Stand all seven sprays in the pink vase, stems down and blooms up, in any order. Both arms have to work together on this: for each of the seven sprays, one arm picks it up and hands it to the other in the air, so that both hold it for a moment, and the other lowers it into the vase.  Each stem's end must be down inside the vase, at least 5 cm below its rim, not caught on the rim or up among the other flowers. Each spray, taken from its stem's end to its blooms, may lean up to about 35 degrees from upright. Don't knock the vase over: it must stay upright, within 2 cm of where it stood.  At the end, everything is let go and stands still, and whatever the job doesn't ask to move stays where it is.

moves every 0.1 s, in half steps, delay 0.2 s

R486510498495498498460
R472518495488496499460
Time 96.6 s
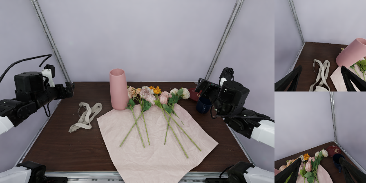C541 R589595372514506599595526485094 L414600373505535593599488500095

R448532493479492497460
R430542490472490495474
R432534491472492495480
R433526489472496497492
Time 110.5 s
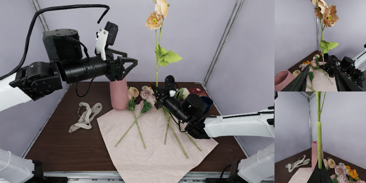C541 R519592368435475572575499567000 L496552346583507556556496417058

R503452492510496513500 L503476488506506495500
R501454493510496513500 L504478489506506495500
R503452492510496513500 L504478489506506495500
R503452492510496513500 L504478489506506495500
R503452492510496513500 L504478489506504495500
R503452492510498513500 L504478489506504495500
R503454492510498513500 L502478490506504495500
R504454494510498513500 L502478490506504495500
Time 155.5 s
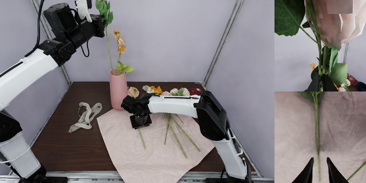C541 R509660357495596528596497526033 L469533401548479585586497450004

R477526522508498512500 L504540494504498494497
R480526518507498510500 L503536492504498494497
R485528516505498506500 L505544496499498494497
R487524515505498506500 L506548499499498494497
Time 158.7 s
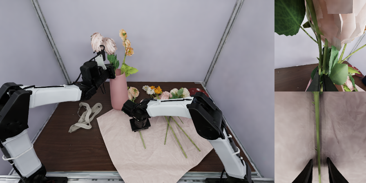C541 R507668359493595529596499527033 L469592413537497593590475463004

R489506509505500506500 L506520495
R489506509505500506500 L506520495
R490506511505500506500 L506520495
R490506511505500506500 L506520495
R490506511505500506500 L506518495
R490508511505500506500 L505512498
R489506509505500506500 L504506498
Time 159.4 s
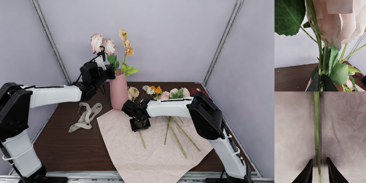C541 R507668359493595529596499527033 L469593412537498593590475463004

R489506509505500506500 L504502498
R490508511505500506500 L505502498
R490506511505500506500 L505502498
R490506511505500506500 L504502498
R490506511505500506500
R490506511505500506500
R489506509505500506500
R489506509505500506500
R490506511505500506500
R490508511505500506466 L500498500500500500540
R490506511505500506466 L500498500500500500540
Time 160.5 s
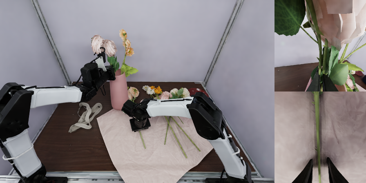C541 R507668359493595529596499527033 L469594412537499593590475464004

R498508510505500502481 L500496500500500500540
R500508509 L500494500500500500511
R500508509 L502492499500500500507
R500506509 L500490500
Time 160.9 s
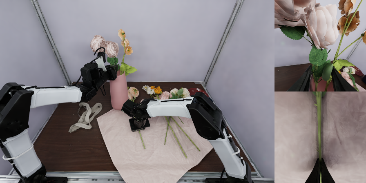C541 R506668359491595530596501527004 L469594412537499593590475464048

R500508509 L500490500
R500508509 L500488500
R505498506506504504497 L495486485
R510490507509508505497 L488484468
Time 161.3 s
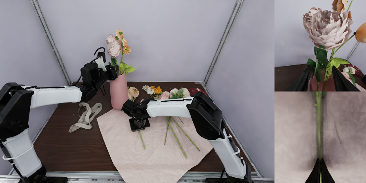C541 R506668359491595530596501527004 L469594412537499593590475464052

R522468505515518509497 L478482442
R533448505520528511497 L469470417
R535444504519528509497 L476460423
R526426508526530514497 L475454421
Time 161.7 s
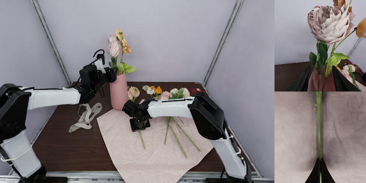C541 R506668359489595530596502526004 L468597410537501593590475464052

R517410512534530522497 L473462422
R511402510536530525497 L471480421
R501392511540528530497 L479472415499502503506
R492388510544526533497 L492464414502508504506
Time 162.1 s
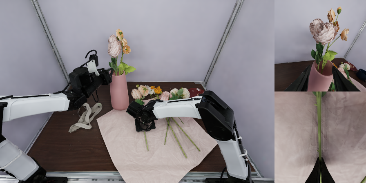C541 R514666357495594534599501514004 L464591399538498592589474462052

R495396509544524533497 L500464412502510505505
R499400507544524533497 L511466414503514507500
R498398510544526535497 L522468418503518512500
R496396511544526535497 L528470421504518514500
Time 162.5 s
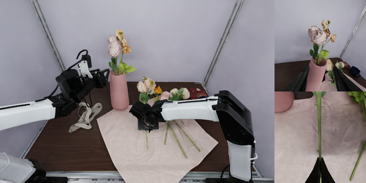C541 R516656355491587548600508504004 L463584384542494590587474458058

R500386509550526537497 L540464414507524515500
R505378506556526541497 L548454403509528516500
R511372506559524543497 L562444399512534517500
R511364510563522546497 L572430401515536518500
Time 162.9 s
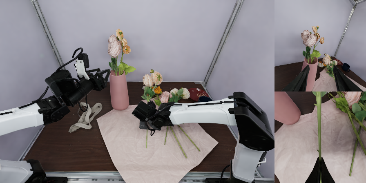C541 R518648353488579560598517498004 L467577371551491585582477448058

R511362515564520548497 L585416411518538516500
R511362515565518547497 L593412420520540515500
R513366514565514547497 L603418431520540515500
R512364512566510544497 L611428439518540516500
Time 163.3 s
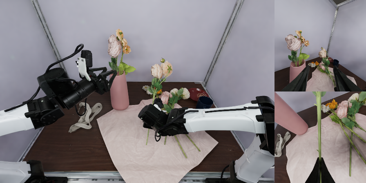C541 R520637352482562577595531498004 L478567357566487574572484432058

R510364513569504541497 L598442449516534517500
R508360512569500537497 L579450455513530514500
R506362513570494532497 L542468468509520511500
R503362512568490528497 L521480477506512508500
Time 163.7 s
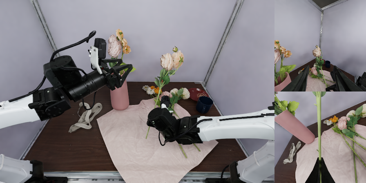C541 R522628354475538589590543506004 L494557349579485559559492420058

R503362512569484526497 L508490483505508506500
R506362513568482524497 L505490487505504506500
R503364512567478518497 L503488488504504505500
R500364509566476514497 L503488488504504505500
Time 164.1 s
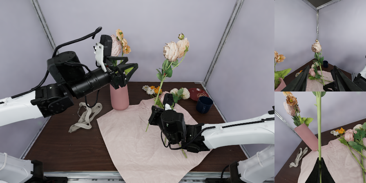C541 R522620356468517593587544522004 L497555347582485555555495417058

R494372505563472504497 L503488488504504505500
R491386504562470496497 L503488488504504505500
R486404502558470487497 L501486488503504503500
R484418499554472484497 L503488488503504503500
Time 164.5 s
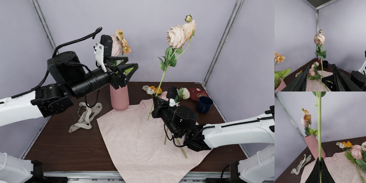C541 R522606362458491590583536542004 L498555347582485555555496416058

R483430492547476487497 L501486488
R483434488542478490497 L501488488
R487434486537480494497 L501488488
R491432489534482498497 L501488488
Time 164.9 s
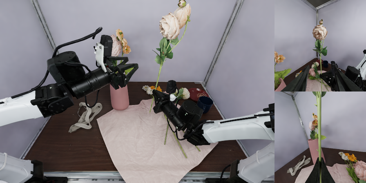C541 R521600366447481583581519556004 L498555347582485555555496416058

R493430490533484500497 L501486488
R495430489530486504497 L501486488
R493426490531486506497 L501486488
R493424490531486506497 L500486491
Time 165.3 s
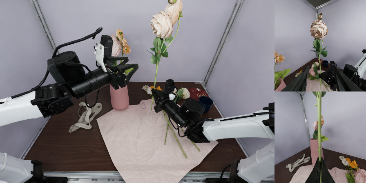C541 R520598367441480578578508562004 L498555347583486555555496416058

R495424489528490509497 L500486491
R499428487525492511497 L500486491
R500432485522494514497 L500486491
R502434486520496515497 L500486491
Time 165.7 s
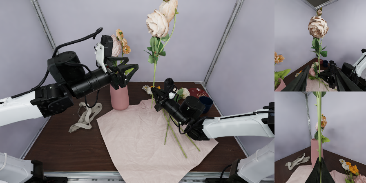C541 R519597368436478574575501566004 L498555347583486554554496416058

R503434488518496516497 L499488492
R503434488518496516497 L499492494
R504434489516496517497
R504434489516498517497
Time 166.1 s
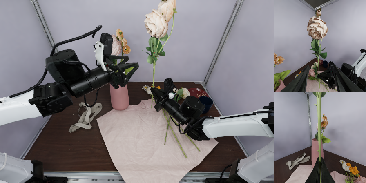C541 R519597368435478573574499567004 L498554346583485553554497416058

R504434489516498517497
R506434489516498517497 L497496499
R507436490516498517497 L497496499
R507436490516498517497 L497496499
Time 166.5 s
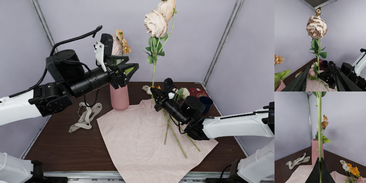C541 R519596368434478572574499567004 L498554346584486553553498415058

R506436489516498517497
R506436489516498517497
R506436489516498517497
R506436489516498517497
R506436489516498517497
R507438490516498517497
R507448490513498514497
R505464491511498510497
R504478494507500506497
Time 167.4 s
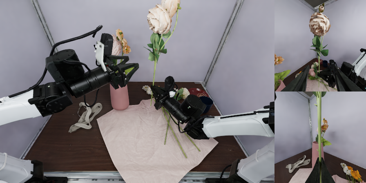C541 R518592368435473571574500567004 L498554345584486553553498415058

R504480494504500505497
R505484496
R505486496
R505486498
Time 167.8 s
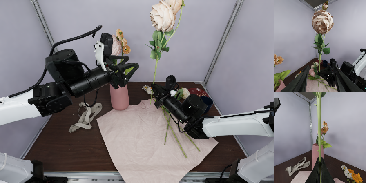C541 R518590367435470570574499568004 L498554345584486553553498415058

R505486496
R505486498
R505486498 L515498509
R505486498 L529496515502500504500
R505486496 L553492531
R505486496 L578504541502500510500
R505486496 L570520538501500511500
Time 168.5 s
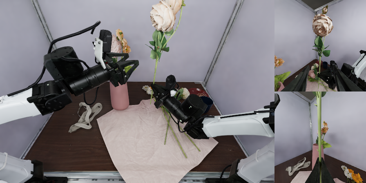C541 R518590367435470570574499568004 L499550346583483553553498415058

R505486498 L573524539500500513500
R505486498 L570518538501500511500
R505486498 L555506530501500506500
R505486498 L555510530501500506500
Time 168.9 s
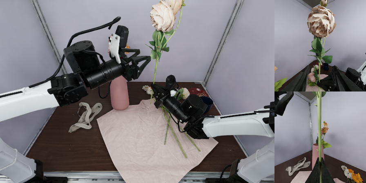C541 R518590367435470570574499568004 L509550352584485553553500415058

R505486496 L553520529497500508500
R504490498 L550514528499500507500
R502494499 L547518527499500507500
L541526523497500508500
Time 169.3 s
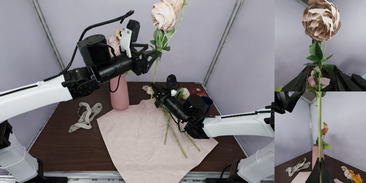C541 R519589367436469570574500568004 L516547356584485553553502416058

L539524522496500506500
L533522520496500506500
L530524517496500506500
L528524518496500506500
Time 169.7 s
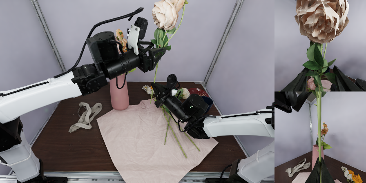C541 R519588367436469570574500568004 L521546359584485553553502416058

L528524518
L528524518
L527526516498500505500
L522528514496500506500
